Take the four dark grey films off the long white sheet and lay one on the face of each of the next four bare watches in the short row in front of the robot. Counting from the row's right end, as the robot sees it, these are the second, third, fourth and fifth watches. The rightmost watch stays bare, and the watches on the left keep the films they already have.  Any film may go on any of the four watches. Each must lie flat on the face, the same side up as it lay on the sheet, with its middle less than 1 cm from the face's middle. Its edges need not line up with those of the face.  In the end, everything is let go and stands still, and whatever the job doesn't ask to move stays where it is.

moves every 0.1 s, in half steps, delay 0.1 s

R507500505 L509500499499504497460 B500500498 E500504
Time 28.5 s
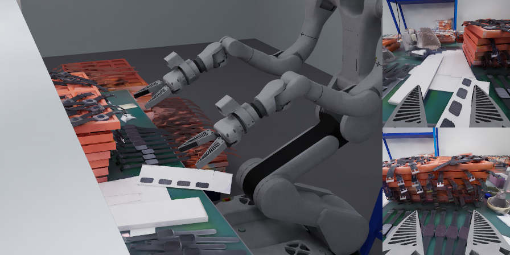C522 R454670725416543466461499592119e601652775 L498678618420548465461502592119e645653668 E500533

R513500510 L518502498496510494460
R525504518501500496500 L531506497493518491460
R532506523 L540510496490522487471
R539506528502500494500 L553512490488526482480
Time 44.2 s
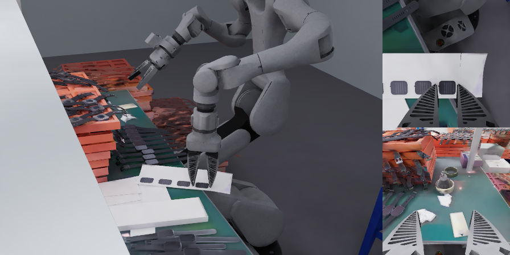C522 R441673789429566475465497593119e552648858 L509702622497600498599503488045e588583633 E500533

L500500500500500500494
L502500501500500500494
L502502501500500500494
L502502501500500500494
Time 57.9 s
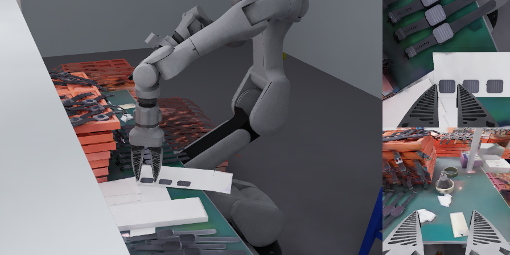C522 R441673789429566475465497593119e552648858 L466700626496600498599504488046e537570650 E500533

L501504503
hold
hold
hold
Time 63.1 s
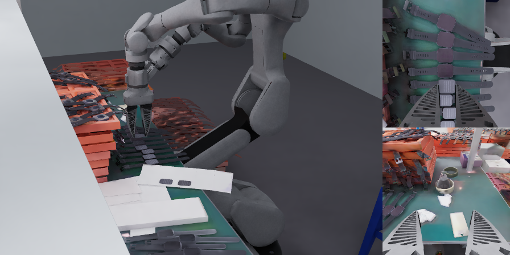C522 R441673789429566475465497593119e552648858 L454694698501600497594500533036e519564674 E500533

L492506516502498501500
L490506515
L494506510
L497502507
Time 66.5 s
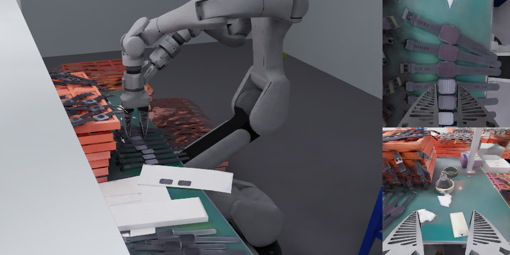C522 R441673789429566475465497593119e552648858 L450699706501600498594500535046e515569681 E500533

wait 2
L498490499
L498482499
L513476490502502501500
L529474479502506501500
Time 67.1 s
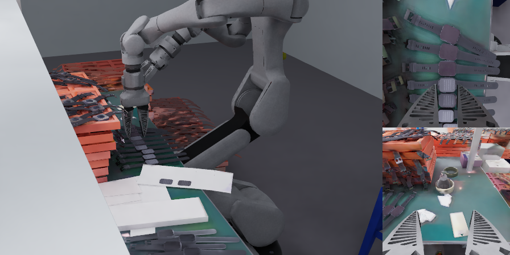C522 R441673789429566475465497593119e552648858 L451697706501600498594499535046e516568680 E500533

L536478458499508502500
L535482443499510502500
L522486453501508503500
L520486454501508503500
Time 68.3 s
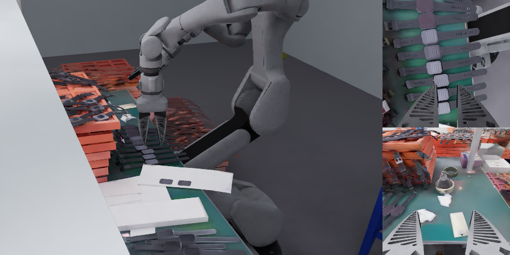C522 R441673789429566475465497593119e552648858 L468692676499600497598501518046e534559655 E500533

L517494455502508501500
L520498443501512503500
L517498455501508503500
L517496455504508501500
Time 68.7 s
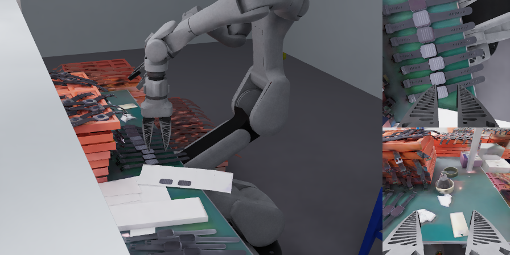C522 R441673789429566475465497593119e552648858 L472692665499600497599502512046e541558649 E500533

L520498443502512501500
L514498452502508501500
L514500454501508503500
L519502441501510503500
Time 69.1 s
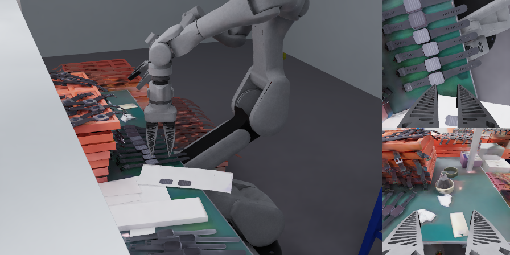C522 R441673789429566475465497593119e552648858 L476693654498600498600502505046e547558645 E500533

L516500453502508501500
L512502451502508501500
L516506442502510501500
L515506450502508501500
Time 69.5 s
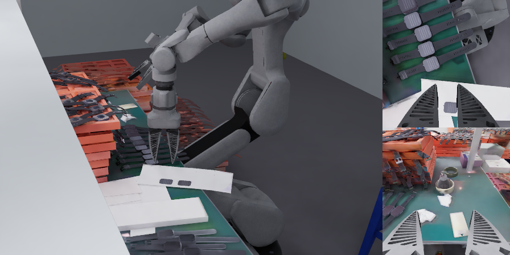C522 R441673789429566475465497593119e552648858 L479693643498600498600502499046e551559643 E500533

L512508458502506501500
L511512461502508501500
L510514463502508501500
L508512473
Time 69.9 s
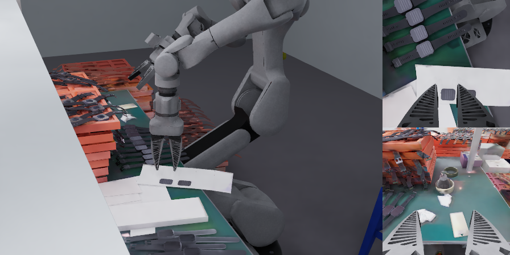C522 R441673789429566475465497593119e552648858 L481695633497600498600503494046e553561641 E500533

L505510482
L500510489502504501500
L497512490
L494512493
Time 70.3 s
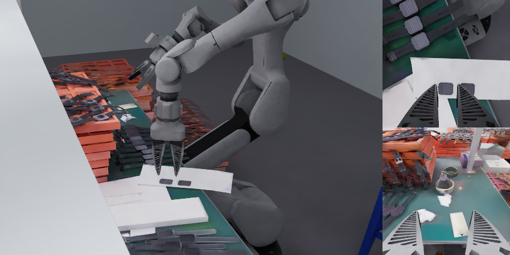C522 R441673789429566475465497593119e552648858 L482696628497600498600503492046e553563641 E500533

L493510495499504502500
L493510495
L495510496502504501500
L495510496
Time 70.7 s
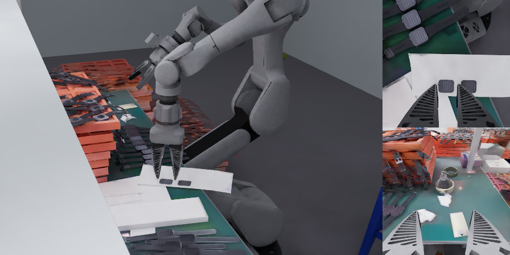C522 R441673789429566475465497593119e552648858 L482698626497600498600503491046e552564641 E500533

L493506502
L495502507
L495500509
L495500509
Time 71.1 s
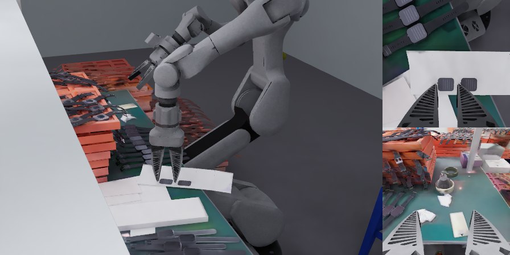C522 R441673789429566475465497593119e552648858 L482699625497600498599502490046e551565641 E500533

L495500509
L495500509
L497500507
L499500504
hold
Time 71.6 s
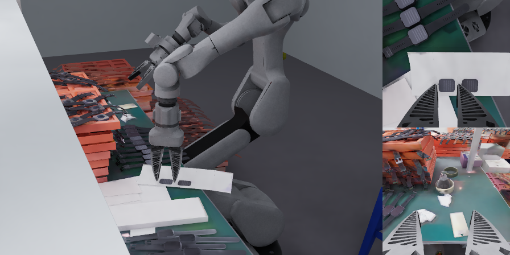C522 R441673789429566475465497593119e552648858 L481699625497600498599503490046e551565641 E500533

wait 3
L499504502
L500508506
L500510504
L500508500
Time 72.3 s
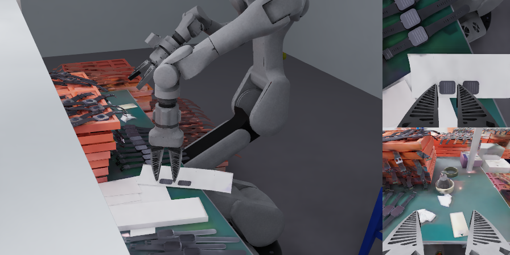C522 R441673789429566475465497593119e552648858 L481700626497600499599503489046e551565641 E500533

L500506496
L500502496
hold
hold
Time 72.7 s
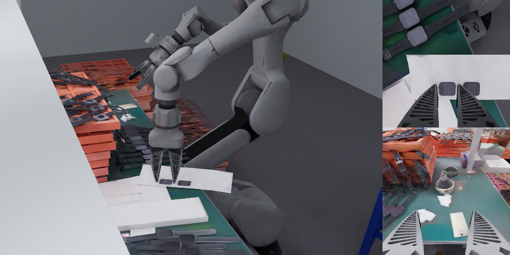C522 R441673789429566475465497593119e552648858 L481701627497600499599503489046e550566641 E500533

L501500498499500502495
L501500498499500502495
L501500496500500500494
L501500496498500499494
L503500499500500500494
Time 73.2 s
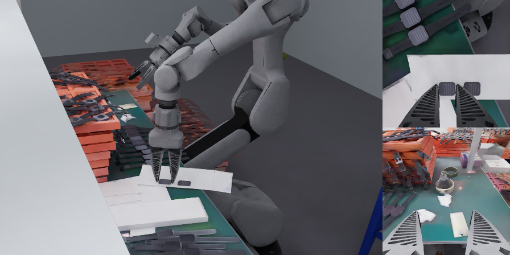C522 R441673789429566475465497593119e552648858 L481701626496600499599504489038e551566641 E500533

L504500501500500500494
L503500499500500500495
L500500500500500500495
L500500500500500500507
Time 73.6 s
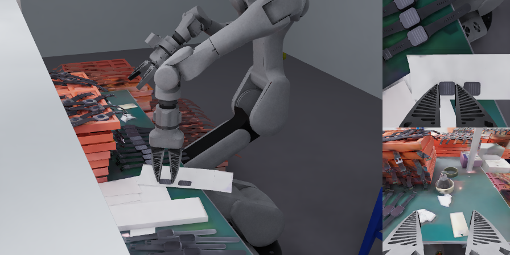C522 R441673789429566475465497593119e552648858 L481701626496600499599504489036e551566641 E500533

hold
hold
hold
L500488500
L500476500
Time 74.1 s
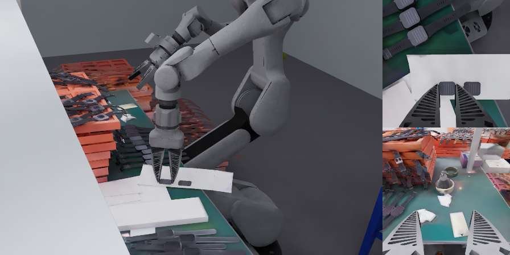C522 R441673789429566475465497593119e552648858 L481701626496600499599504489036e551565641 E500533

L504466517500498500500
L508464535500494500500
L496468554500490500500
L486474565500490500500
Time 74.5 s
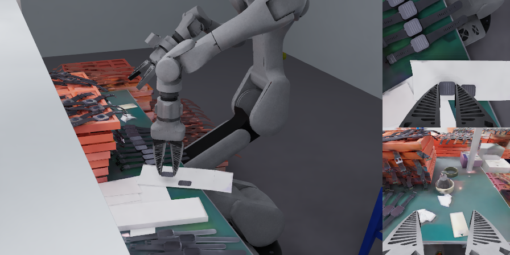C522 R441673789429566475465497593119e552648858 L482696631497600499600503492036e554562640 E500533

L487480557500494500500
L484482558500492500500
L479484565500490500500
L480488559500494500500
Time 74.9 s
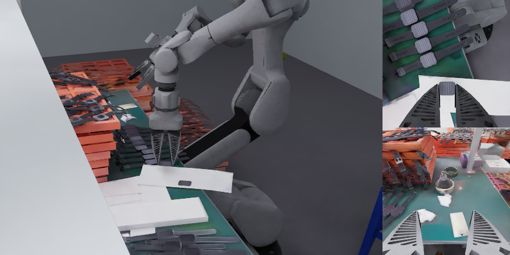C522 R441673789429566475465497593119e552648858 L480692643497600499600503498036e553559642 E500533

L480490559500494500500
L477492566500492500500
L480496559500492500500
L480498559500492500500
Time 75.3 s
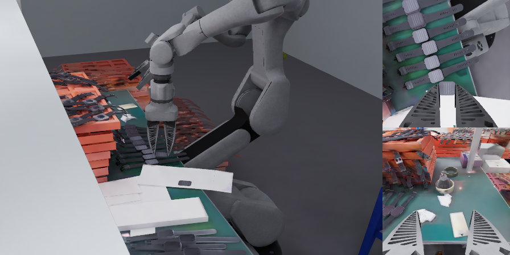C522 R441673789429566475465497593119e552648858 L476690655498600499600503503036e548557645 E500533

L477498566500492500500
L480500559498494499500
L481500559498492499500
L476500568500492500500
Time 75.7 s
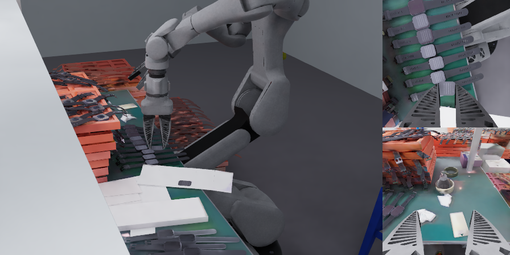C522 R441673789429566475465497593119e552648858 L471690667498600498600502509036e541557650 E500533

L480502559501494498500
L480504557501492498500
L476502563500490500500
L478504556500492500500
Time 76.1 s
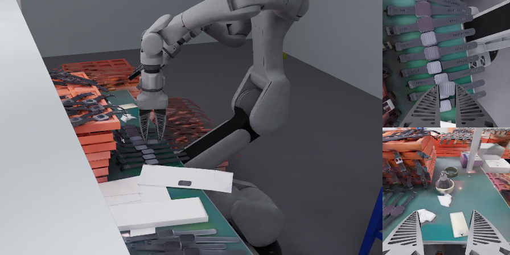C522 R441673789429566475465497593119e552648858 L467689679498600499599502515036e534557655 E500533

L478506556499494497500
L474506563499492497500
L478504558500492500500
L476506557500492500500
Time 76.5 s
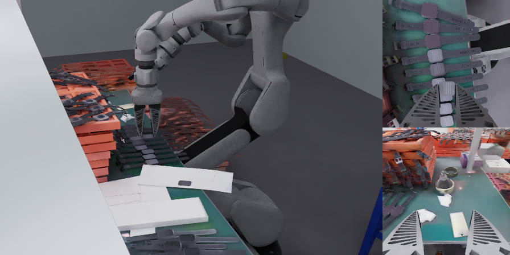C522 R441673789429566475465497593119e552648858 L462690690499600498598501520036e527559663 E500533

L472508562501492498500
L476508557501494498500e470526540
L480510552501492498500e473528537
L482514547499492497500
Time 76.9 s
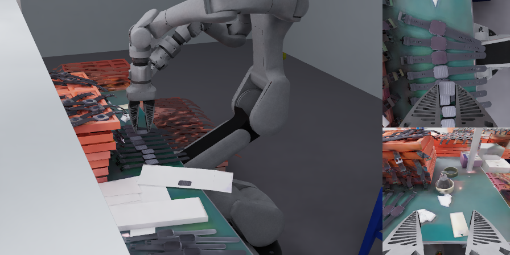C522 R441673789429566475465497593119e552648858 L456690701499600499597501525036e521563671 E500533

L483512543499494497500
L487508538
L492506527501496498500
L493506519
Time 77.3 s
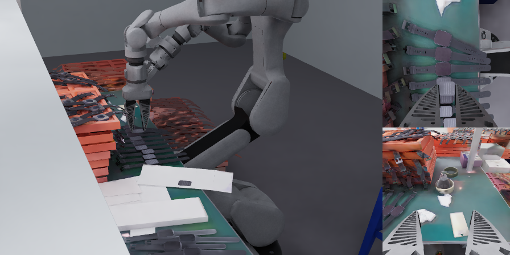C522 R441673789429566475465497593119e552648858 L452692708500600498596501528036e517566678 E500533

L492508514
L492508514502498501500
L492508516
L491506513500498500500
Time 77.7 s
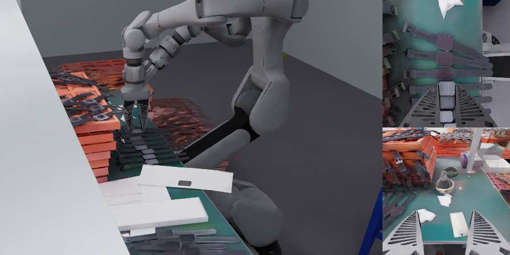C522 R441673789429566475465497593119e552648858 L450694710500600498595500530036e515568681 E500533

L489506511
L491506512501498498500
L496504509
L500504506
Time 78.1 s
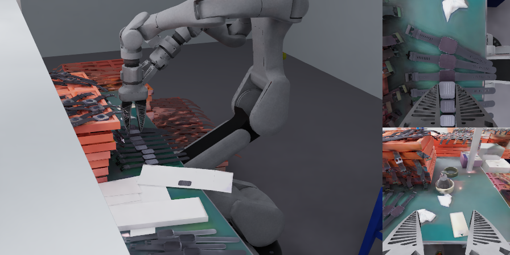C522 R441673789429566475465497593119e552648858 L448695712500600498595500532036e514569684 E500533

L500502504
hold
hold
hold
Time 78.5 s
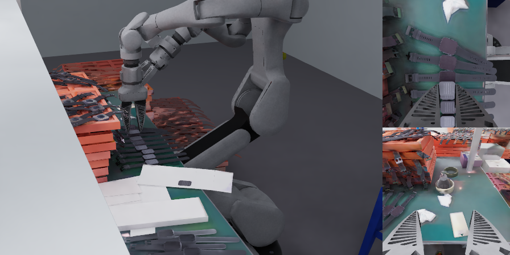C522 R441673789429566475465497593119e552648858 L448695712501600498595500532036e514570685 E500533

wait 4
L498500506
L496502509
L498502510
L498504512
L496504511500498500500
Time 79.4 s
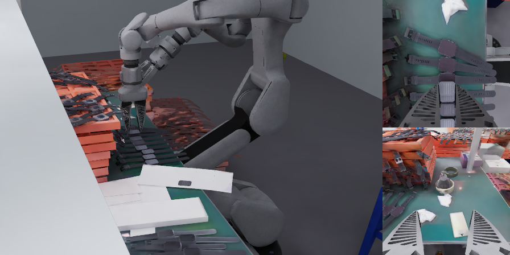C522 R441673789429566475465497593119e552648858 L448696714501600498595500531036e514570686 E500533

L496504509
L499504508
L499506508
L498504506
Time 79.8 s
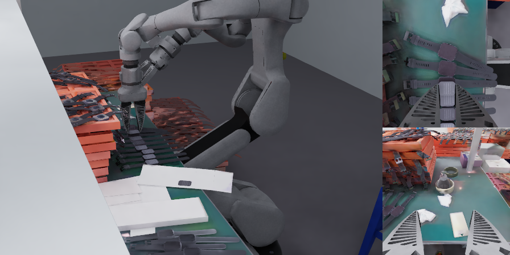C522 R441673789429566475465497593119e552648858 L447697716501600498595500532036e513571688 E500533

L496506505
L496510505499496502500
L500508504
L502506501
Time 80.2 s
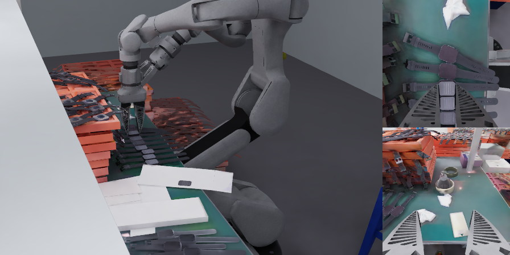C522 R441673789429566475465497593119e552648858 L446698717500600498595500533036e513573689 E500533

L500504500
L499502497500500500514
L500500500500500500510
L500500500500500500506
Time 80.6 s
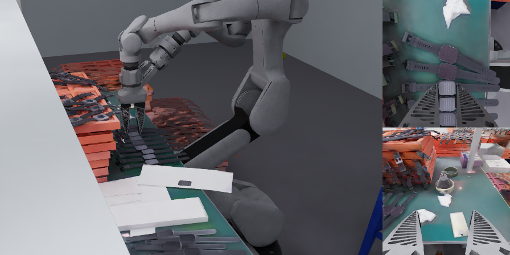C522 R441673789429566475465497593119e552648858 L446699717500600498594500533043e513573689 E500533

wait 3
L501492498
L501484498
L516476487500502500500
L532474474500504500500
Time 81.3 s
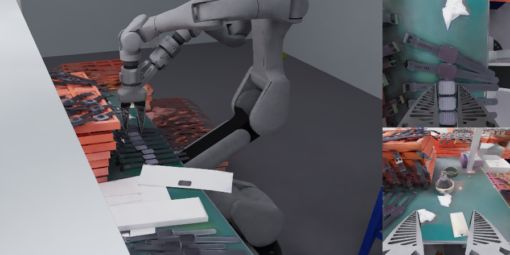C522 R441673789429566475465497593119e552648858 L447697717501600498595500532046e513572688 E500533

L536476452499506502500
L535480436499506502500
L529484441499504502500
L526486444501506503500
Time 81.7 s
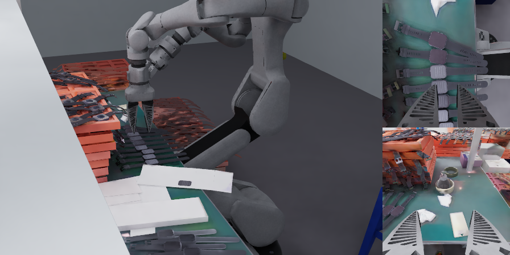C522 R441673789429566475465497593119e552648858 L455694709501600498596500528046e518567676 E500533

L528488438501508503500
L522490442499508502500
L520490443499506504500
L528490438501508503500e543490444
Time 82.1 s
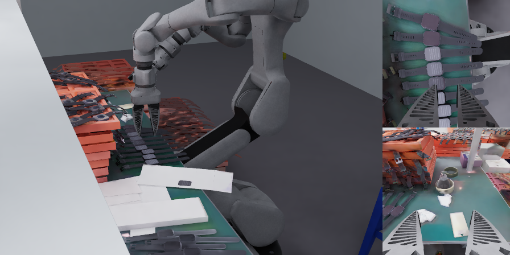C522 R441673789429566475465497593119e552648858 L461693697500600498597500523046e524563666 E500533

L524492443501506503500e541494449
L528494444502506501500
L528494438499508502500
L523492445499506502500
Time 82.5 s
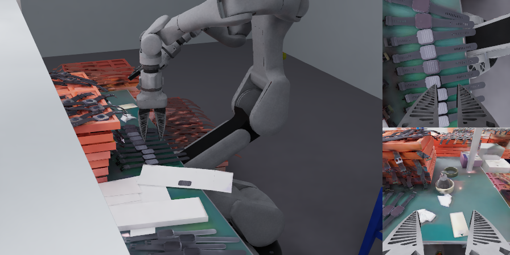C522 R441673789429566475465497593119e552648858 L467693686499600498599501517046e532562657 E500533

L523492447501506503500
L526494439501508503500
L523494445500506500500
L523494445500506500500
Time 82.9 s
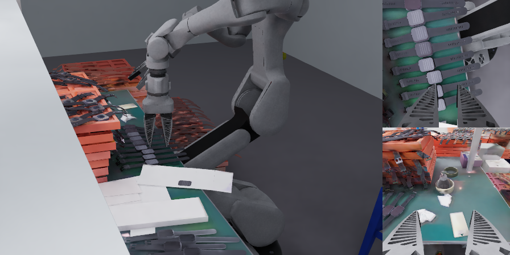C522 R441673789429566475465497593119e552648858 L472693675499600498599502513046e539560650 E500533

L526496439501508503500
L523494447501508503500
L523494447501508503500
L526498439501508503500
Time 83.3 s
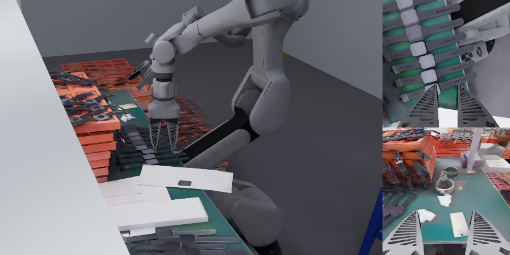C522 R441673789429566475465497594119e552648858 L478693663498600498600502506046e548559644 E500533

L523498445501506503500
L522498442499506502500
L526498437500508500500
L523498445
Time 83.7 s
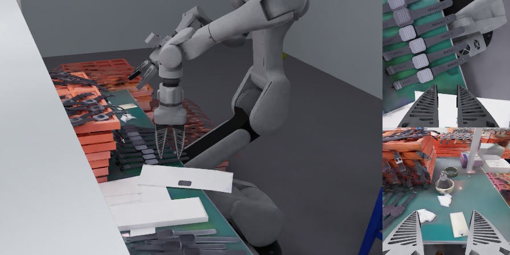C522 R441673789429566475465497594119e552648858 L484693651498600498600502501046e556560640 E500533

L522500444501506503500
L524504437499508502500
L524504443499506502500
L522504448501506503500
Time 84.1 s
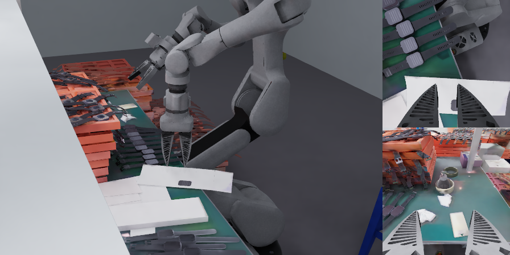C522 R441673789429566475465497594119e552648858 L489694640497600498600502496046e562561637 E500533

L521506452
L517506457500504500500
L511506466e504496501
L509504478499504502500
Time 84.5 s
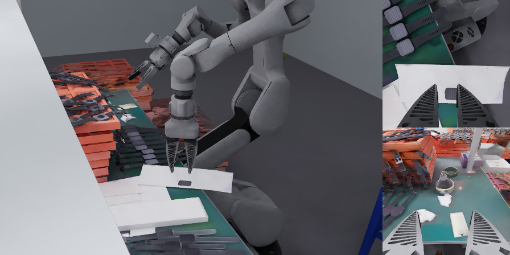C522 R441673789429566475465497594119e552648858 L494696631498600499600502492046e566563636 E500533

L498500484
L499506485
L501510485500502500500
L504510489e490496503
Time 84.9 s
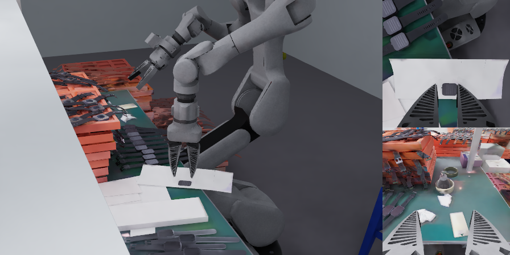C522 R441673789429566475465497594119e552648858 L495697627497600498600503491046e567563636 E500533

L504508491
L495502490501502503500
L495504490
L500506494
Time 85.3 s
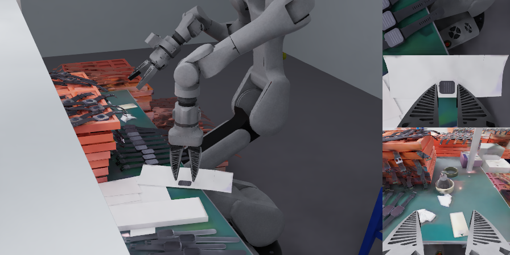C522 R441673789429566475465497594119e552648858 L496699625497600499599503489046e565563636 E500533

hold
hold
hold
hold
hold
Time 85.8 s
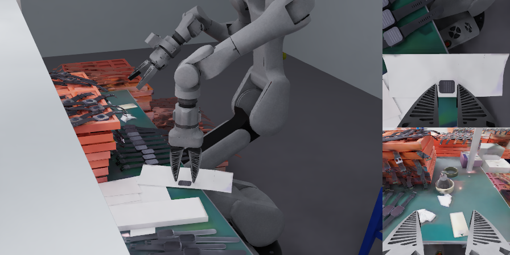C522 R441673789429566475465497594119e552648858 L496699624497600499599503489046e565563636 E500533

hold
L498504499
L498510499
L497508501
L499506502
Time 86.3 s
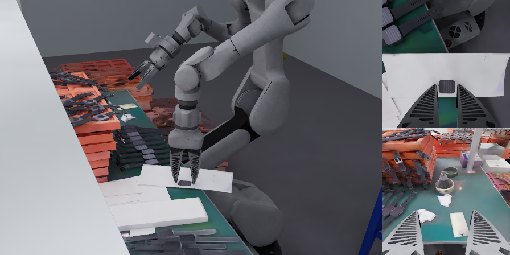C522 R441673789429566475465497594119e552648858 L496701624497600499599503489046e565564636 E500533

L497504501
hold
hold
hold
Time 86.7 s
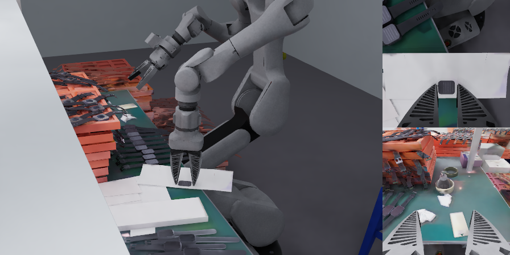C522 R441673789429566475465497594119e552648858 L496702624497600499599503489046e564564636 E500533

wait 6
L499502502
hold
hold
hold
hold
L500500500498500499495
L500500500498500499495
L501500498500500500494
